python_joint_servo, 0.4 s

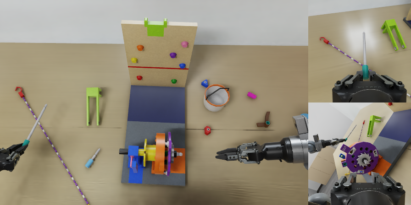R joints 27 12 -93 94 92 -22 -59, 354 -195 153, 2 93 -37, 52 -32 -79, 35. L joints 16 16 54 -115 -82 4 3, 398 427 100, 67 -20 -71, -27 -96 1, 15. Camera 152 1 913, 45 0 -90, 0 -100 0
right.servo_j([0.466, 0.218, -1.623, 1.633, 1.605, -0.383, -1.038])
right.gripper.move(0.035)
left.servo_j([0.282, 0.273, 0.942, -2.005, -1.428, 0.071, 0.049])
left.gripper.move(0.015)

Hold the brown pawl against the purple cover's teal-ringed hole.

right.gripper.move(0.036)
left.servo_j([0.383, 0.255, 0.742, -1.911, -1.112, 0.032, 0.556])
left.gripper.move(0.000)
